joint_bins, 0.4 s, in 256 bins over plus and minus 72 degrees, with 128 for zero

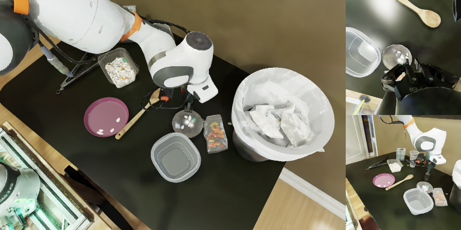R joints -4 42 -18 -103 19 141 27, 604 -234 97, -1 0 -100, 87 49 -1, 26. Camera 240 -453 852, 35 29 -89, 64 -77 0

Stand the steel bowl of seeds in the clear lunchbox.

126 133 130 130 129 131 126 76
